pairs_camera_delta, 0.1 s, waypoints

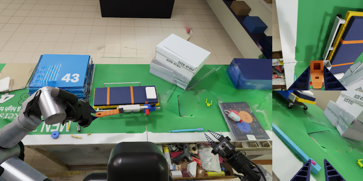R 409 244 910, -57 -59 58, 70 -71 -4, 24. L -203 124 785, 26 29 92, -25 -90 35, 23. Camera 922, 4 -59 -81

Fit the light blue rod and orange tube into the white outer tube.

R: position x=+8 y=-2 z=+4 rotation rx=-3.0 ry=-0.2 rz=-17.4 grip=+1 | L: rotation rx=-0.2 ry=+0.1 rz=+0.0 grip=-23
